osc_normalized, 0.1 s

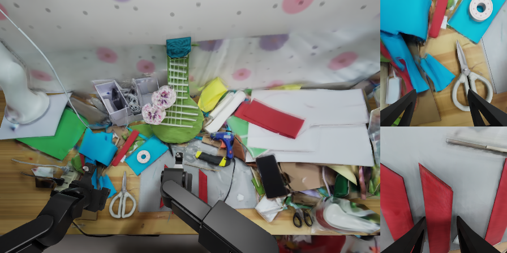R 522 -56 15, 1 -7 -100, -7 -100 7, 41. L 498 218 100, 40 -9 -91, -24 -97 0, 69. Camera 384 -88 836, 43 -1 -90, 0 -100 1

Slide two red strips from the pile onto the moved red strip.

[0.000, 0.000, 0.000, 0.000, 0.000, 0.000, 0.18, 0.000, 0.000, 0.000, 0.000, 0.000, 0.000, -0.40]
